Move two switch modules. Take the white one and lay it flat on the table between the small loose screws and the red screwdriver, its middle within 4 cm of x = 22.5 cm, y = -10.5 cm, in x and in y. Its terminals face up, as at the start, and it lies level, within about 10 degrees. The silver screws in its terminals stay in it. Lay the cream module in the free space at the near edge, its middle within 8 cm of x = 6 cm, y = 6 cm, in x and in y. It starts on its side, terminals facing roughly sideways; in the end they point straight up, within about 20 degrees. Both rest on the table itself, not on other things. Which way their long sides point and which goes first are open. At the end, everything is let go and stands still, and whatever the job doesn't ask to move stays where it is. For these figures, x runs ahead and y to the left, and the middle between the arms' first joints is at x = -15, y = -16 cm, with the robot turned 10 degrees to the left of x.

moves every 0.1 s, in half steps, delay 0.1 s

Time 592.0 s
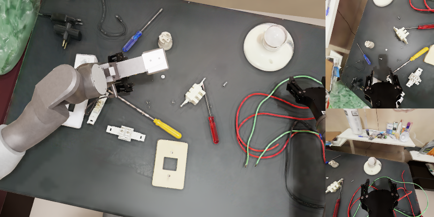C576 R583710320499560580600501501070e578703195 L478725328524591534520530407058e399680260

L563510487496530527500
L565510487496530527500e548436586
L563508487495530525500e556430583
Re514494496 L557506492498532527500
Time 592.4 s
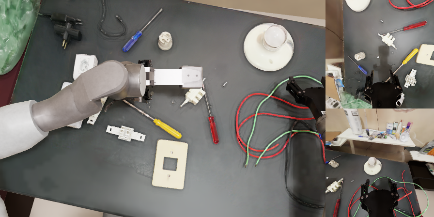C576 R583710320499560580600501501070e578703194 L492727324514596526495526404058e409671275

Re516494496 L561508490498532527500
L563510489498530527500
L563512489496530527500e594436550
L561510490496530527500
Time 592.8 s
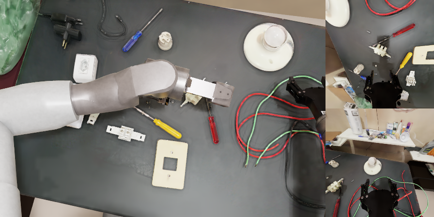C576 R583710320499560580600501501070e580702194 L504730320501598519469518407058e425660286

L560508494498530527500
L534504497500518516500
L528502500500514514500
Re516494496 L534508495498518516500e569462505
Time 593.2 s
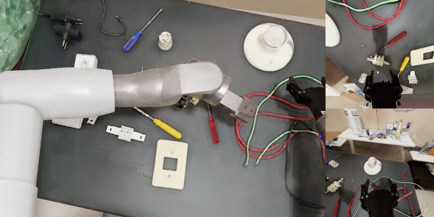C576 R583710320499560580600501501070e580702194 L513732318491598517453511412058e441651291

Re518492496 L540506495498520516500
L519502503501510510500
L516502500499506506500
L518504498499508508500e542470496
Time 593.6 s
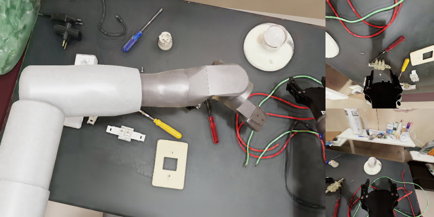C576 R583710320499560580600501501070e582701194 L519733317485597517444506417058e452646291

L520502497499510508500e546464496
L513498506503508508500
Re520492495 L511500505501506506500
Re522490495 L512502498499506506500
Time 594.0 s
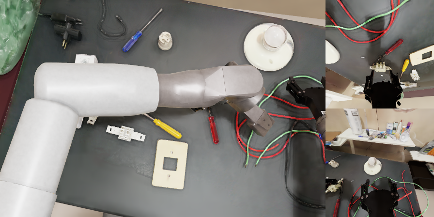C576 R583710320498560580600502501070e582701194 L522734316481597517439502421058e459642290

L512502498499506506500e533476491
L512502498501506506500e535470491
L503496510505504503500
L501498506
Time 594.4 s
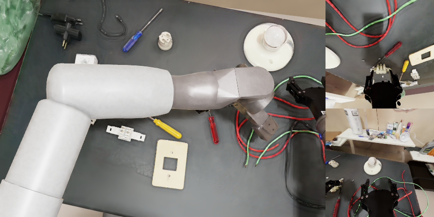C576 R583710320499560580600501501070e584700193 L525734315479596517436500423058e464639289

hold
hold
hold
hold
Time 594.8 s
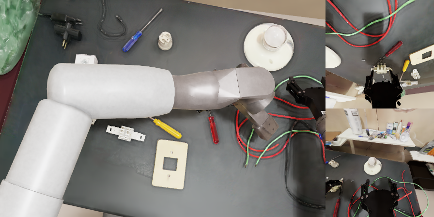C576 R583710320499560580600501501070e584700193 L525734316479596518436500423058e464639289

hold
L496504503
L494510503500502500500
L494510501
L494512499498502502500e506492499
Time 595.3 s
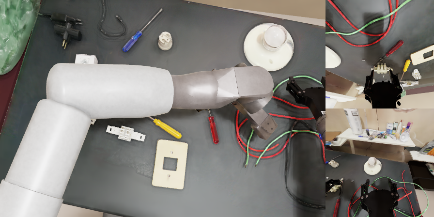C576 R583710320499560580600501501070e584700193 L524735316479596518436500423058e464639289

L494514501e506490497
L493508507
L495510505502502500500
L496512503
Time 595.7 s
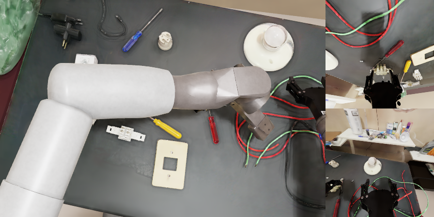C576 R583710320499560580600501501070e584700193 L523737317479596518435500424058e465639288

L496512501
L496514501
L496514503
L496512501
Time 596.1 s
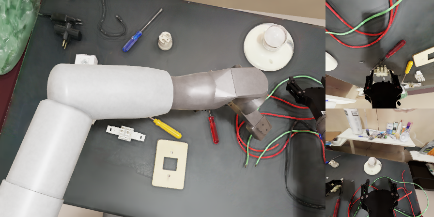C576 R583710320499560580600501501070e584700193 L523739317479596518435500424058e464640288

L496512501
L496514501
L496514501
L496514503500500500492
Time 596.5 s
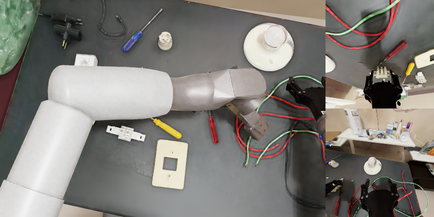C576 R583710320499560580600501501070e584700193 L522741317479596518435500424058e464641288

L496514503500500500492
L496512501498500500495
L496508501498500500472
L498504500500500502473
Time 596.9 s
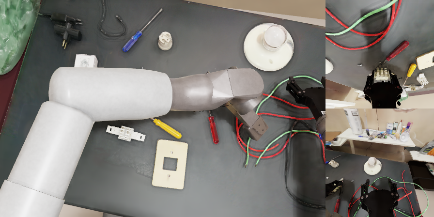C576 R583710320499560580600501501070e584700193 L522743318479596518435500424043e464642288

L498502500500500502482
L498502498500500500486
L498502498500500500486
L500502498500500500486
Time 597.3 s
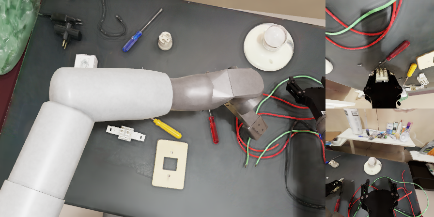C576 R583710320499560580600501501070e584700193 L522743318479596518435500424039e463641289

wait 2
L489456491495498495490
L480412485490498487490
L465412483489496475490
L454444474486494470490
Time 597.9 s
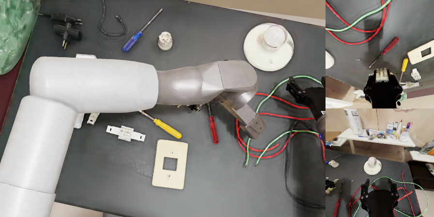C576 R583710320499560580600501501070e584700193 L518732315487598512436501423039e453637291

L462474475487496480490
L464486475487496478490e409490498
L455492464482496470490e385500490
L457494482489496481490
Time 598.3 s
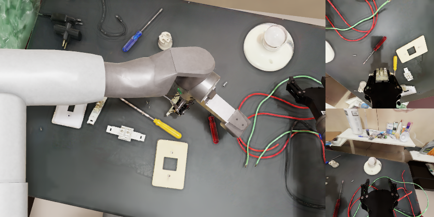C576 R583710320499560580600501501070e584700193 L508729308505600500439503421039e431635292

L461494477487496480490
L457494464484496472490
L461498477487494482490
L462496473487496480490
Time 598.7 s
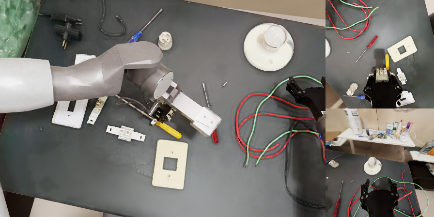C576 R583710320499560580600501501070e584700193 L500730303518598491442503419039e412638287

L455492466484496470490
L461498477487494480490
L462496477487494482490
L455492468484494472490
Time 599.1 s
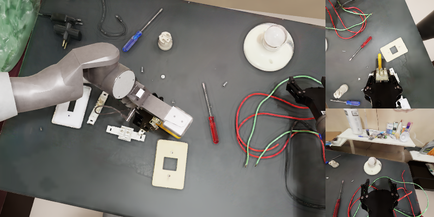C576 R583710320499560580600501501070e584700193 L493729297535592482444505418039e397641279

L461498479487494482490
L461498477487494480490
L453494466482494472490
L457500480487494482490
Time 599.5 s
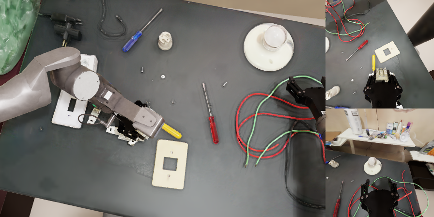C576 R583710320499560580600501501070e584700193 L484728291551582473448505415039e386642269

L459500479487494482490
L451494470482494472490
L457502480488494484490
L457504478488494484490e476510457
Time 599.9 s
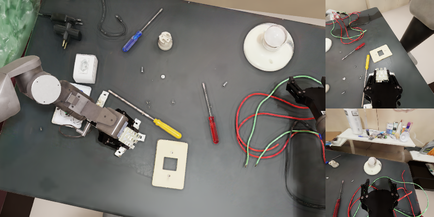C576 R583710320499560580600501501070e584700193 L475728286562571468451503413039e378644258

L451494468484494472490e475512451
L457502482487492482490
L457506482487494482490
L454500472482496474490
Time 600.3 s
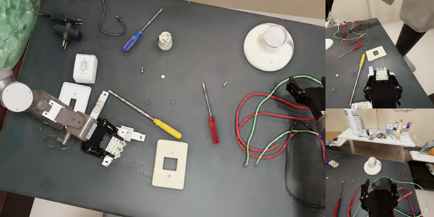C576 R583710320499560580600501501070e584700193 L469726280575555463453504412039e375645252

L455512480486494486490
L476528489493496491490
L489534495495498491490
L489540493493498493490
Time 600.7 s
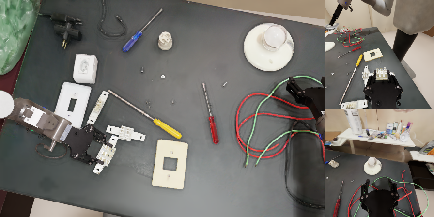C576 R583710320499560580600501501070e584700193 L462731277580545461456501410039e375647251

L491532495495498495490
L494526497497498494490
L498512500
L498510502
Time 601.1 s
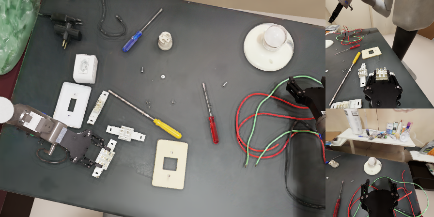C576 R583710320499560580600501501070e584700193 L461736276582541461457500410039e377651253

L500510502
L500514502498498498490
L500514500
L500514500
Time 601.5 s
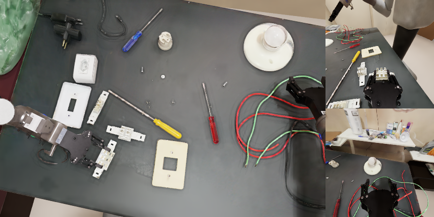C576 R583710320499560580600501501070e584700193 L460739276583540461457499410039e378652254

L500512502500500498490
L500506502
L498506500
L496506501
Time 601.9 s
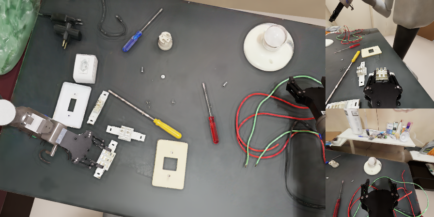C576 R583710320499560580600501501070e584700193 L461739276583539461457500410039e378653255

L496506501
L496506501
L496506501
L496506501
L496506501
L496504501500500502515
L496504501500500502515
L501492504500500502513
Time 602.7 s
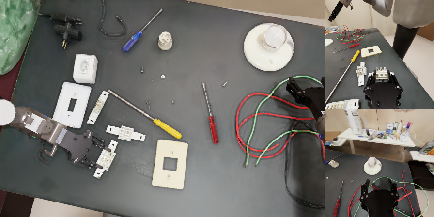C576 R583710320499560580600501501070e584700193 L460740276583539461457500410049e378653255

L503480506
L508456513502498502500
L511440519505496503500
L520438531510494515500
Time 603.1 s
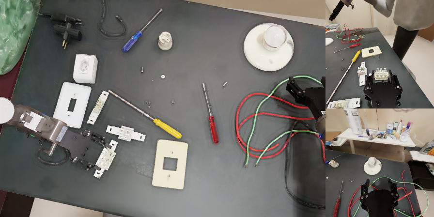C576 R583710320499560580600501501070e584700193 L461734277583542462459498409053e376650253

L526446541512492527500
L531466546516490530493
L528492545516490530493
L519496524510496517495
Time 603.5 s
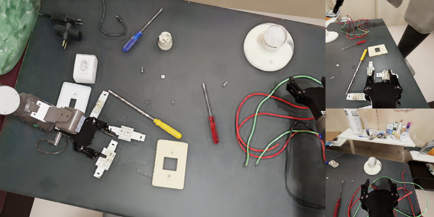C576 R583710320499560580600501501070e584700193 L465730285573563472467497406048e374644249

L519496522508496515500
L518504526509492521500
L522500525511494519500
L514496514507498509500
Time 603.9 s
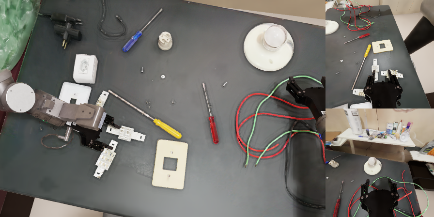C576 R583710320499560580600501501070e584700193 L467732289565573479472497404047e374643251

L512496513505500507500
L510498515505498509500
L514496516507498509500
L512498514505498509500
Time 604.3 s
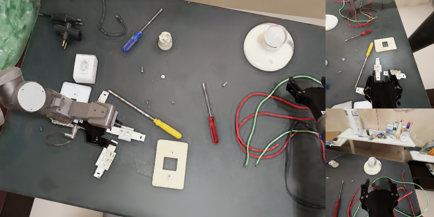C576 R583710320499560580600501501070e584700193 L469733291560578482474498404047e375643253

L512498514505498509500
L512498514507498509500
L509494509505498505500
L507492505
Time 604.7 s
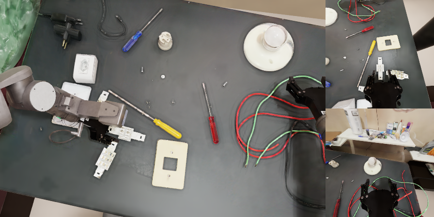C576 R583710320499560580600501501070e584700193 L470734293555582485476499403047e376643255

L505494505
L505494503
L505494503
L505494503
L503496504
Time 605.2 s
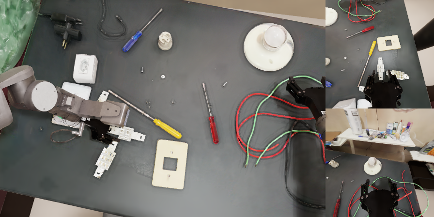C576 R583710320499560580600501501070e584700193 L470733293555582486476499403047e376643255

hold
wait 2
L504504499
L508508499502502498500
L508512499
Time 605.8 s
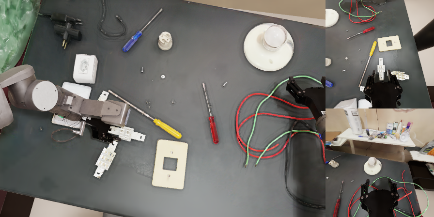C576 R583710320499560580600501501070e584700193 L471733294556582486475501403047e377643255

L504516497
L503518495
L503518495498502500500
L501518496
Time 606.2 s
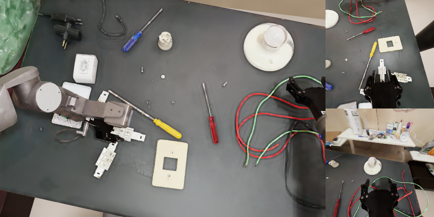C576 R583710320499560580600501501070e584700193 L473735294556582486475501403047e377644257

L499518496
L501516496
L501516496500500500492
L501518496500500500492
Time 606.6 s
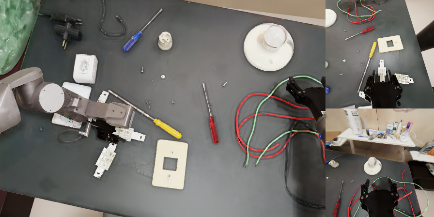C576 R583710320499560580600501501070e584700193 L474738294556581486474501403045e378645258

L499518494498500502494
L499512496498500502472
L497508496500500502473
L497506496500500500482
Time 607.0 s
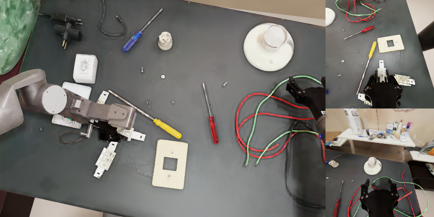C576 R583710320499560580600501501070e584700193 L474739294556582486474501403026e379646259

L495506497500500500487
L495506497498500502487
L495506497498500502487
L495506497
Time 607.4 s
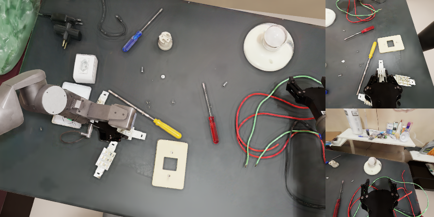C576 R583710320499560580600501501070e584700193 L474739294556582486474501403026e379646259

L495506497
L495506497
L495506497
L495486497
L496464499
L528452510
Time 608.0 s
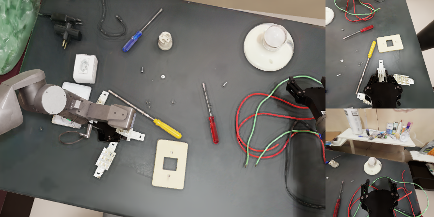C576 R583710320499560580600501501070e584700193 L473737292555582484474499403026e379646259

L558452522
L551468515
L553482517
L564492522
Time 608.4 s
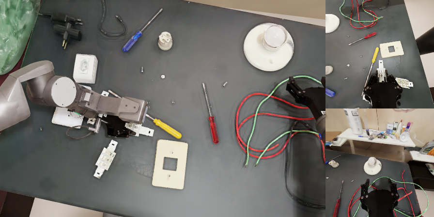C576 R583710320499560580600501501070e584700193 L482732296555582485475499403026e383646264

L570492523
L570494523
L572494522e546528538
L567494521e543528534
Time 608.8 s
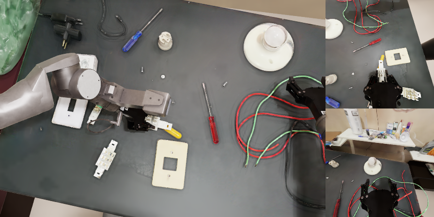C576 R583710320499560580600501501070e584700193 L495732300555582485474500403026e391649272

L569494519
L571494520
L567494519
L540494513
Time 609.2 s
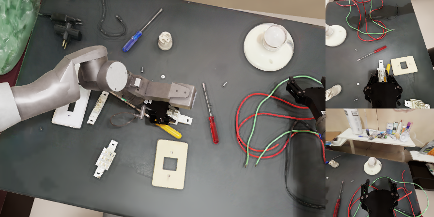C576 R583710320499560580600501501070e584700193 L508732304555582485474500403026e399653278

L527508508
L525518509
L527520506
L521518505
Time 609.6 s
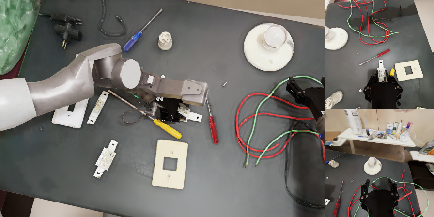C576 R583710320499560580600501501070e584700193 L513735305555582485474500403026e405655281

L515512504
L508510501
L504510501
L504512501
